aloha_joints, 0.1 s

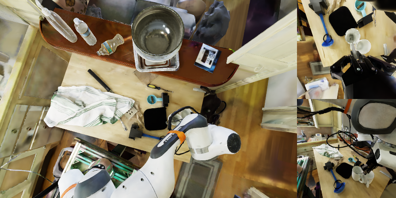R joints -34 26 -6 -91 12 111 46, 527 -386 172, 1 18 -98, 100 -3 0, 22. Camera 486 -137 989, 10 5 -99, 42 -91 0
[-0.600, 0.458, -0.105, -1.591, 0.212, 1.941, 0.810, 0.25]

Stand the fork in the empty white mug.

[-0.544, 0.390, -0.133, -1.652, 0.146, 1.986, 0.864, 0.00]
